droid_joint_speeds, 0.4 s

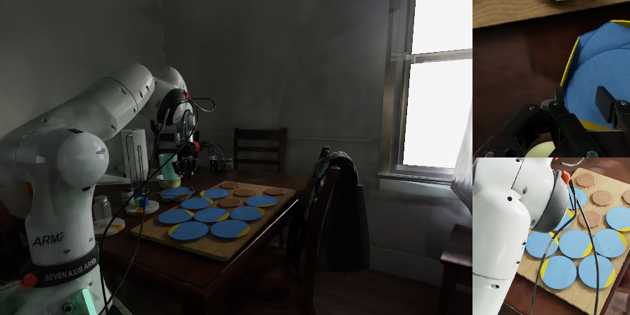R joints 16 58 33 -65 -30 114 -46, 607 447 69, -4 -2 -100, -99 -10 4, 41. Camera -123 -622 437, 69 69 -21, 70 -71 -4

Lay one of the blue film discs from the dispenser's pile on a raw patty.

[0.04, 0.14, -0.10, 0.00, 0.00, 0.17, 0.23, 0.54]
